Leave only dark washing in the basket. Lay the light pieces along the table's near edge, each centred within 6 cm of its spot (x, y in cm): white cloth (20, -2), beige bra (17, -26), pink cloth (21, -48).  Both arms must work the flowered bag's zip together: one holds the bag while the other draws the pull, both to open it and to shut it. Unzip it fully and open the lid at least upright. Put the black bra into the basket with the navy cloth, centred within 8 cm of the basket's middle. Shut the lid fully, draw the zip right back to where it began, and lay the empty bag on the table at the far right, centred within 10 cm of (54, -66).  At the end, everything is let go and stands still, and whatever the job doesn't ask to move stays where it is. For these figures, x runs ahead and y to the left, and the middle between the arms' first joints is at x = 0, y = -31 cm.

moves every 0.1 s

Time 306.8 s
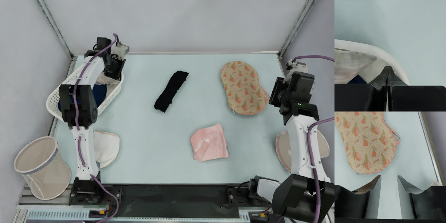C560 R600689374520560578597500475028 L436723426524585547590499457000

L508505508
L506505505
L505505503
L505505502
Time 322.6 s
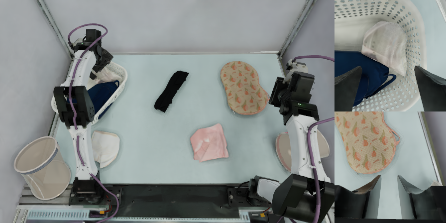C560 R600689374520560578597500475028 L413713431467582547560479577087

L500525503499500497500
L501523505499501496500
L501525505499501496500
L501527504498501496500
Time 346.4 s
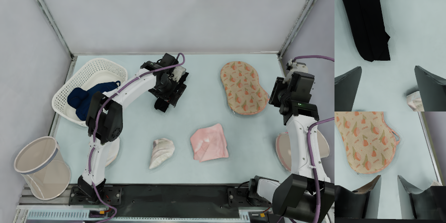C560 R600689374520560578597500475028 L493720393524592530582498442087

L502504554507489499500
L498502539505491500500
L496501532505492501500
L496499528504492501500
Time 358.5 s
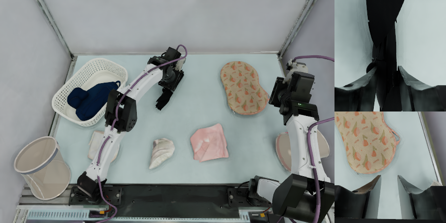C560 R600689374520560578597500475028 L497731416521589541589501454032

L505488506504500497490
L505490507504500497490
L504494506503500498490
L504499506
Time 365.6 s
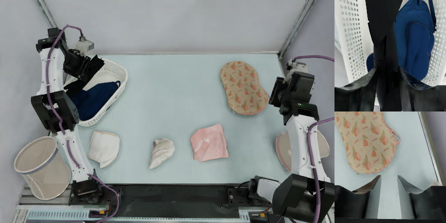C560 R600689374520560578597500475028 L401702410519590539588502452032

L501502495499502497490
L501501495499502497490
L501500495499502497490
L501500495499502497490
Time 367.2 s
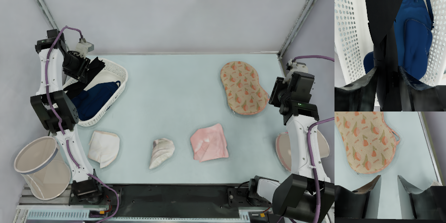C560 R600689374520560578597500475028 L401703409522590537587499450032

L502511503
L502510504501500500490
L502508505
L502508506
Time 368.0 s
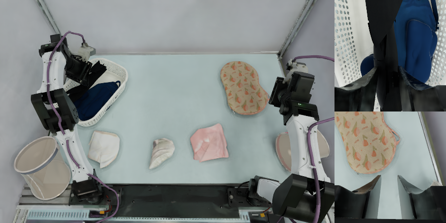C560 R600689374520560578597500475028 L401709410522591536587498450032

L503509504
L503512503
L503511502
L500500500500500500490
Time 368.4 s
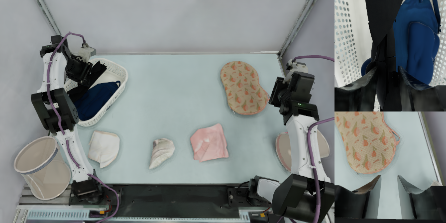C560 R600689374520560578597500475028 L401711410523590537587499450032

L500500500
hold
L503501500
L502501500
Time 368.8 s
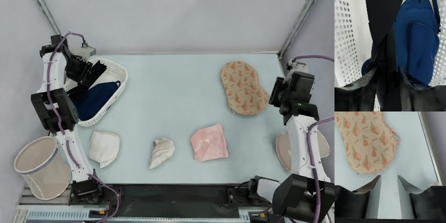C560 R600689374520560578597500475028 L401710410523590537587499450032

L502501500
L502504500
L503508500
L503509500
L502512500
L502515500
L502516500
L500500500500500500490
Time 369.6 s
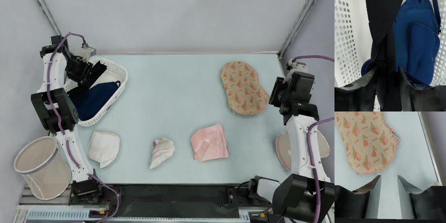C560 R600689374520560578597500475028 L401711411523590537587499450032

L500500500
L500499500
hold
hold
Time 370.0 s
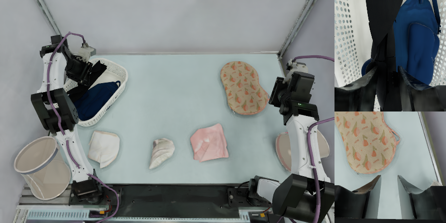C560 R600689374520560578597500475028 L401711411523590537587499450032

hold
L502501500
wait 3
L499500502499498501490
L499497504498495502490
L498496505497494503490
L498497506496492506490
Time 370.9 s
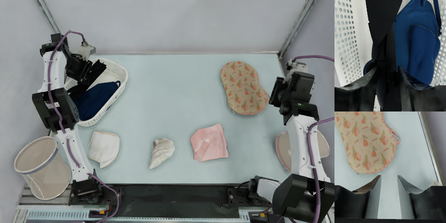C560 R600689374520560578597500475028 L400710412522590537588499452032

L499499505495491509490
L499500503495491508490
L498501503494490509490
L496501504494489510490
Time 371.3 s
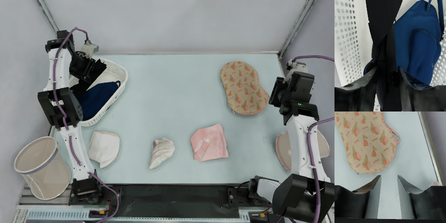C560 R600689374520560578597500475028 L401710415514593534590502456032

L494500503495491509490
L495502499496493507490
L496504495497495505490
L496504496498496504490
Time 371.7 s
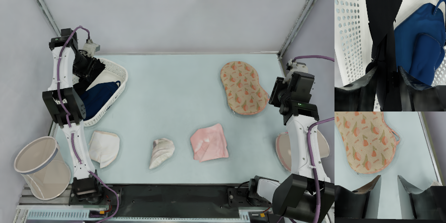C560 R600689374520560578597500475028 L401711416509594532591505460032

L496506496498496503490
L496508496498497503490
L496510497498497503490
L500500500500500500490
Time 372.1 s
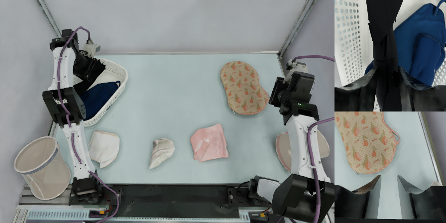C560 R600689374520560578597500475028 L401712416509594532592505460032

L500500500
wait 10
L500498499
L501496498
L502495495502502499490
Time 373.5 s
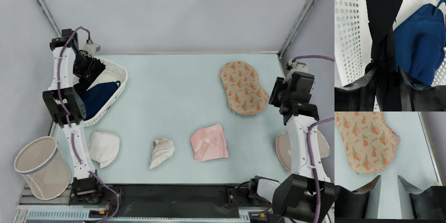C560 R600689374520560578597500475028 L401712416509594532592505460032

L504495492504504498490
L505495490505506497490
L506494490504505497490
L507495491503504498490
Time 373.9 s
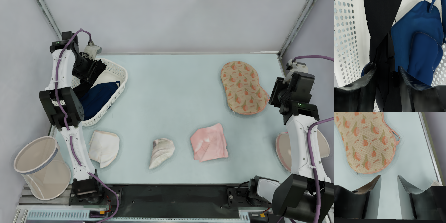C560 R600689374520560578597500475028 L403713414511593534590505457032

L505497493502502498490
L505498494
L504498494
L504498494
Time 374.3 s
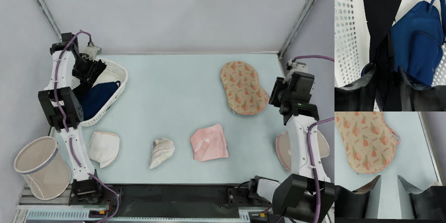C560 R600689374520560578597500475028 L403713414511593536590506457032

L504498494
L504497495
L504497495
L504497495
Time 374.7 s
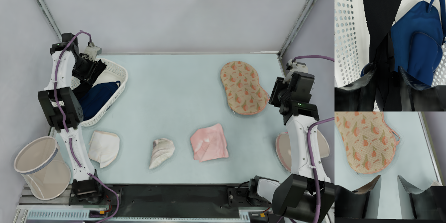C560 R600689374520560578597500475028 L403713414511593536590506456032

L504498495
L503498496
L501498497
L500499498
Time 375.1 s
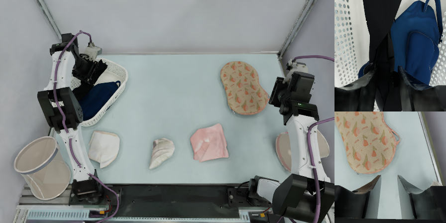C560 R600689374520560578597500475028 L404713413513592536590504456032

L500499498
L499499498
L499499498
L499499499
L499499499
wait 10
L499499501500500501514
L499499500500500501507
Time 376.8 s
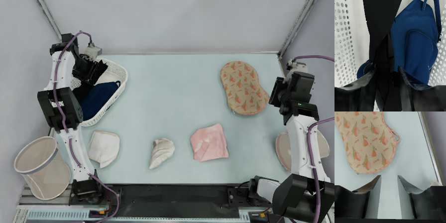C560 R600689374520560578597500475028 L404713413514593535589503456032

L499499501500500501506
L498498504
L498497506503500501500
L498497507503500501500
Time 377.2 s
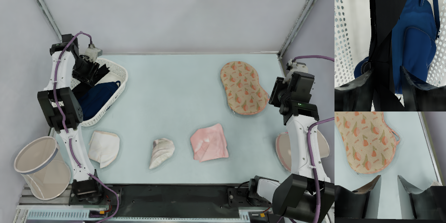C560 R600689374520560578597500475028 L405713411514593533590502455038

L498497507503500501500
L498497507503500501507
L498498506503500501507
L499500505502500501506
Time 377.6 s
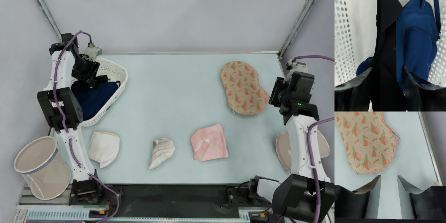C560 R600689374520560578597500475028 L404712412513593534590503456045

L499501503
hold
hold
L501501499500500500510
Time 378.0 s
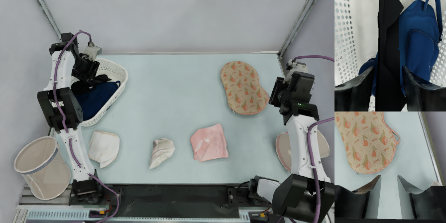C560 R600689374520560578597500475028 L404712413513593536590505456046

L501502499499500500510
L501502498499500500508
L501502498
L501502498
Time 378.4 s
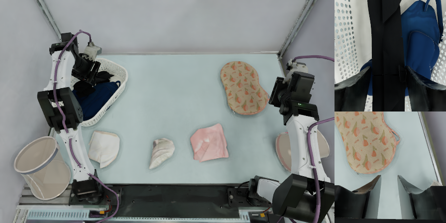C560 R600689374520560578597500475028 L404712413513592536590505456055

L501502498
L501502498499500499510
L501502498499500499510
L501502498499500499508
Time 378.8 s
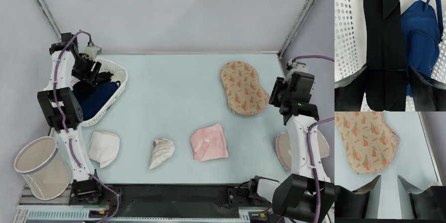C560 R600689374520560578597500475028 L404712413512592536590505456065

L501502498
L501502498
L501501498
L501501499499500499510
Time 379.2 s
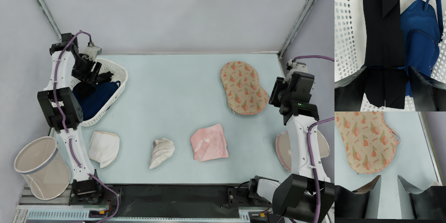C560 R600689374520560578597500475028 L404712413513593536590505456065

L501500499499500499510
L501500499500500500507
hold
hold
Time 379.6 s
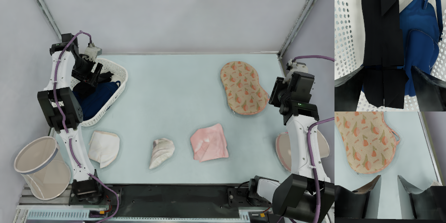C560 R600689374520560578597500475028 L404713412513593535590504456075

hold
L500498501501501500506
L500498501501501500506
L501498501501500500505
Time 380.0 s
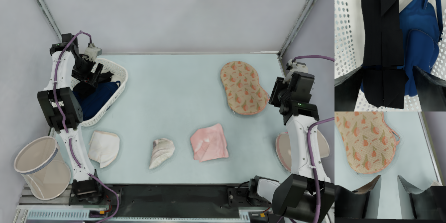C560 R600689374520560578597500475028 L404713412513593535590504456080

L500499501
L500499501
L500498502
L500497502
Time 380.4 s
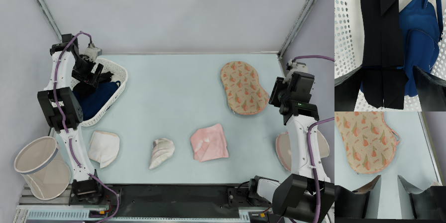C560 R600689374520560578597500475028 L404713412513593534590504456081

L500497502
L500497502
L500497501
L500497501
L500497501
L500497501
L500498501
L500498501
L500498501
L500498501
L500498501
L500498501
L500498501
L500498501
L500498501
L500498501
L500498501
L500498501
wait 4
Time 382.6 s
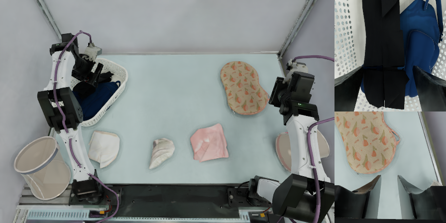C560 R600689374520560578597500475028 L404713413513593535590505456081

L497492502501497500460
L495484504502494500460
L488486510504487500460
L482496511504480499460
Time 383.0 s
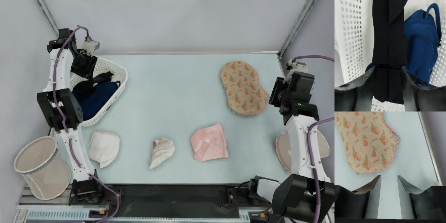C560 R600689374520560578597500475028 L403706416511590542591507460030

L475510512503475499461
L468515516504472499478
L466520520503475500500
L467526521502479501500
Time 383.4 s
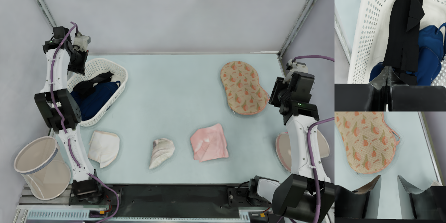C560 R600689374520560578597500475028 L397704420504586550598507480000

L470534522499486501500
L472543522497491501500
L476551516495494501500
L480554510494495501500
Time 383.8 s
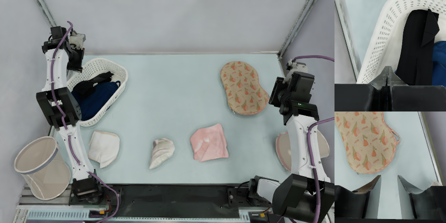C560 R600689374520560578597500475028 L392709427500585553599508487000

L485545504495496501500
L487545503495496501500
L488548500494496501500
L487548499494497501500
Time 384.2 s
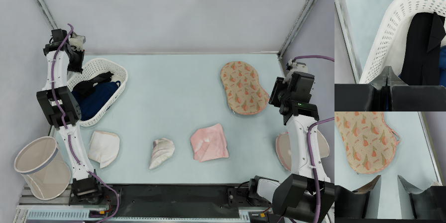C560 R600689374520560578597500475028 L391712428500584554599508488000

L485545500493497501500
L483541500493497501500
L484537500494497501500
L484533501494497501500
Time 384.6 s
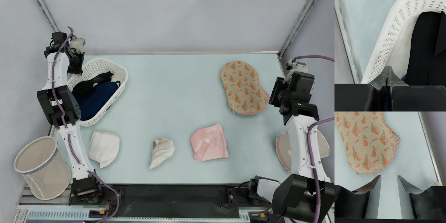C560 R600689374520560578597500475028 L389716429499585553599508489000

L484529502495498501500
L483527503495498501500
L483530500493498500500
L487532496492498500500
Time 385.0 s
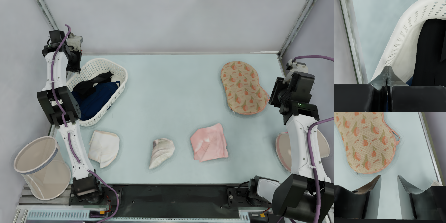C560 R600689374520560578597500475028 L386715432498583555599509490000

L490533494491499500500
L494534491491499499500
L495533492491500500500
L495533493492499500500
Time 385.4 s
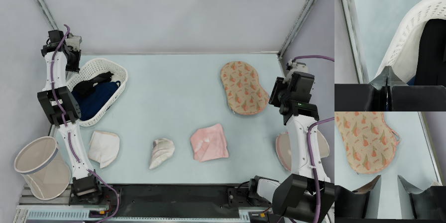C560 R600689374520560578597500475028 L385716432498584554599509490000

L495533493492499500500
L495531494493499500500
L495523494494499500500
L494515496496499501500
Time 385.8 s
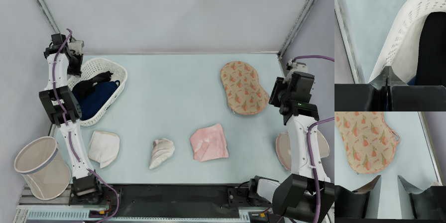C560 R600689374520560578597500475028 L386723431499587550599507489000

L494506497
L495500498
L496496500
L497496500
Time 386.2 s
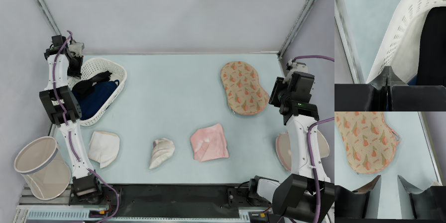C560 R600689374520560578597500475028 L385724430499588548599507490000

L498496501
L499496501
L499496501
L499497501
L499497501
L500497501
L500497501
L500497501
L500497501
L500497501
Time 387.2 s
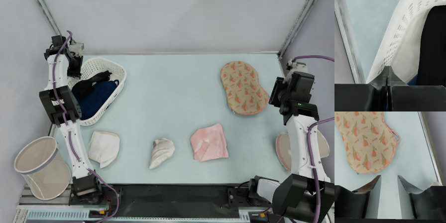C560 R600689374520560578597500475028 L384725430498588547599507490000

L500496501
L500496501
L501495502
L500495502
L505491498
L510488494
L511474491
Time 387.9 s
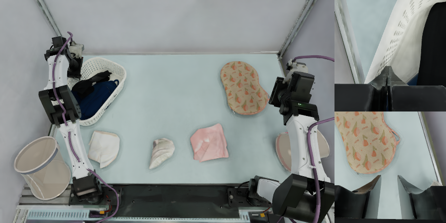C560 R600689374520560578597500475028 L384725428497589546599508491000

L512458491
L518444489503501499540
L525439481501502498540
L536447471500503496540
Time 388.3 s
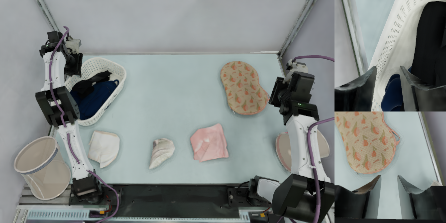C560 R600689374520560578597500475028 L385713426496587549599510491039

L541457466499503495540
L548470464498504494540
L543484474497504494533
L543490478498504494510
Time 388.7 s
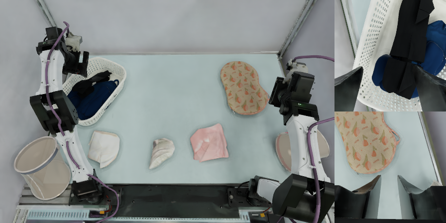C560 R600689374520560578597500475028 L393701416498587550599509489084

L542492477498503493505
L546492470497504493500
L541486478499503493500
L542481480501504494500
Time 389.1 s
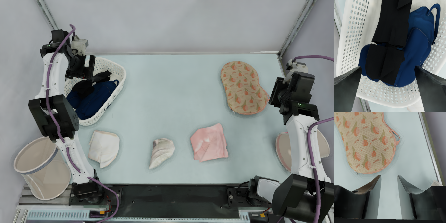C560 R600689374520560578597500475028 L401699408500587548599507487087

L544483478500504493500
L548489471497505493500
L542492476497504493500
L544493476497505493500
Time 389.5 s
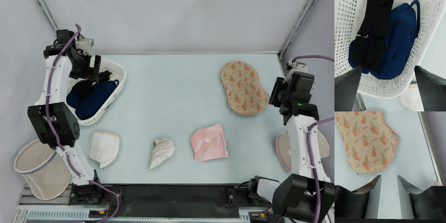C560 R600689374520560578597500475028 L410693403503586550598506484087

L546496473496506494500
L551497469495507494500
L545497475496506494500
L545497475496506495500
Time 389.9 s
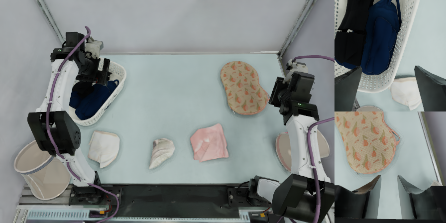C560 R600689374520560578597500475028 L421690397508586550597504477087

L544499474495506496500
L550502470494507496500
L543502475494506497500
L542502474494506498500
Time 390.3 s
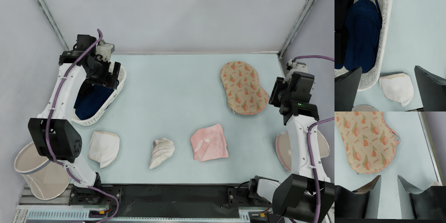C560 R600689374520560578597500475028 L433689391514586550595502470087

L540501473494505498500
L544503469494506499500
L537503472494505499500
L538502472494505499500
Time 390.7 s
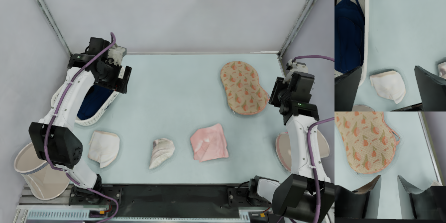C560 R600689374520560578597500475028 L444687386517586549593502464087

L537502472494505499500
L541504470493505500500
L536505472493505500500
L532504474493504500500
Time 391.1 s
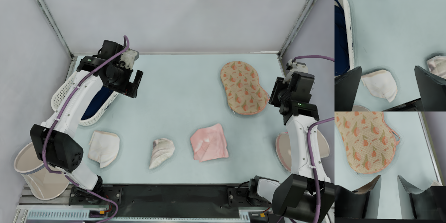C560 R600689374520560578597500475028 L455686380521586547590501457087

L525504477494502500500
L522504478494502501500
L520503479494502501500
L519504480494502501500
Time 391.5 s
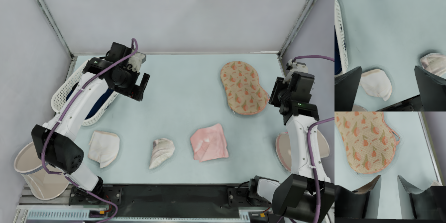C560 R600689374520560578597500475028 L460686377522586546589501455087

L515503483495501500500
L513502485495501500500
L513502485495501500500
L513502485496502501500
